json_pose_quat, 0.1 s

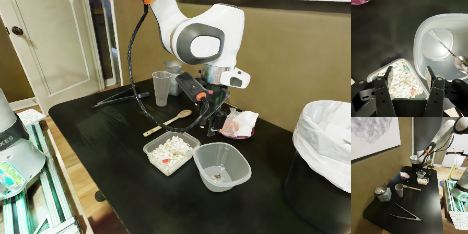R 508 -215 146, -1 -1 -100, -39 -92 1, 60. Camera 106 -499 496, 56 62 -55, 76 -64 6
{"arm": {"position": [0.508, -0.215, 0.146], "rotation": [0.006, 0.979, -0.201, -0.005], "gripper": 0.060}}

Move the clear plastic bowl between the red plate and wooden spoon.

{"arm": {"position": [0.520, -0.227, 0.136], "rotation": [0.002, 0.980, -0.197, 0.000]}}
